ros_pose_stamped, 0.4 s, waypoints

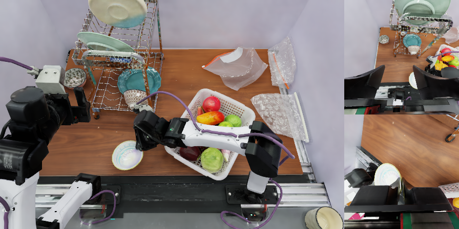R 160 131 130, 29 59 -75, 49 -77 -42, 7. L 185 295 388, 91 0 -42, -1 -100 -1, 86. Camera -171 13 954, 49 -1 -87, 0 -100 1
right_pose: {position: {x: 0.1597, y: 0.1313, z: 0.1302}, orientation: {x: -0.914, y: -0.200, z: -0.219, w: 0.276}}
right_gripper: {position: 0.0068}
left_pose: {position: {x: 0.1853, y: 0.2951, z: 0.3876}, orientation: {x: -0.844, y: 0.006, z: -0.536, w: 0.001}}
left_gripper: {position: 0.0856}

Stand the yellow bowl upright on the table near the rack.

right_pose: {position: {x: 0.1450, y: 0.2164, z: 0.0902}, orientation: {x: -0.901, y: -0.178, z: -0.249, w: 0.307}}
right_gripper: {position: 0.0000}
left_pose: {position: {x: 0.1850, y: 0.2953, z: 0.3871}, orientation: {x: -0.844, y: 0.006, z: -0.536, w: 0.001}}
